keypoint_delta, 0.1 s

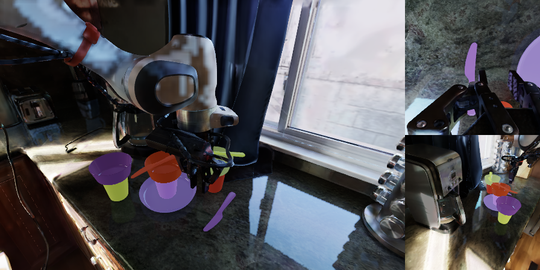R -6 356 393, 4 100 -4, -83 5 55, 32. Camera 487, 0 47 88, 100 0 0

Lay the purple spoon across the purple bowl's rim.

R530526499490502509497498503
